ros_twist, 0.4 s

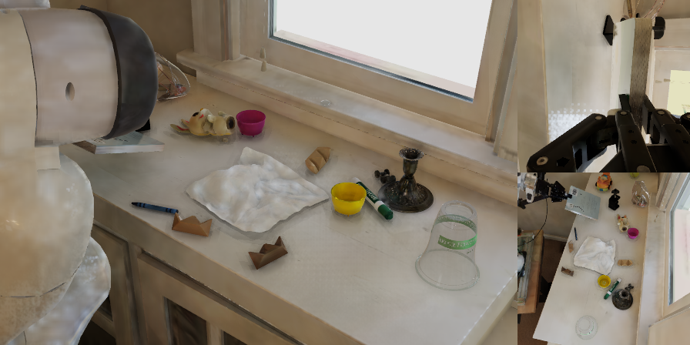R 394 217 120, 91 -12 -40, 39 -8 92, 15. Camera -409 -484 696, 77 33 -54, 40 -92 0

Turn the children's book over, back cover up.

twist: {linear: {x: 0.002, y: 0.000, z: -0.092}, angular: {x: -0.03, y: -0.03, z: 0.02}}
gripper: {position: 0.003}
